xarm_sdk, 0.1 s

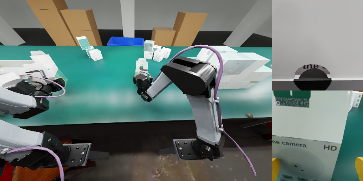R 470 -88 63, 97 -16 -17, -15 -99 4, 92. L 371 510 127, 95 29 -13, 29 -96 -2, 81. Camera -12 -5 466, 64 -4 -76, -4 -100 2
right.set_servo_cartesian([469.6, -88.2, 63.1, 166.4, -79.9, 4.4])
right.set_gripper_position(842)
left.set_servo_cartesian([370.5, 509.7, 127.0, -169.9, -82.2, 7.0])
left.set_gripper_position(737)

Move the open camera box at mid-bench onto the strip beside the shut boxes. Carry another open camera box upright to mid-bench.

right.set_servo_cartesian([484.6, -77.8, 67.6, 174.8, -81.1, 3.0])
right.set_gripper_position(846)
left.set_servo_cartesian([370.5, 509.7, 127.2, -169.4, -82.3, 6.5])
left.set_gripper_position(687)
